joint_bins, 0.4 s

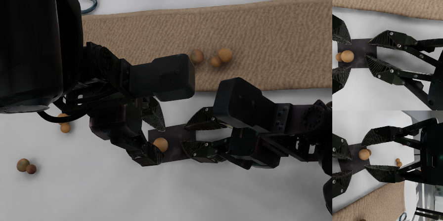R joints -19 -23 46 -80 -10 2 43, 396 89 10, 13 91 -40, 99 -14 0, 20. L joints -82 33 -102 -106 54 73 -19, 382 132 22, -1 -1 -100, -99 -15 1, 40. Camera 149 -211 710, 35 41 -84, 14 -91 -39

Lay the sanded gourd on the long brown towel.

128 128 128 128 128 128 128 51 128 129 128 127 128 128 129 0
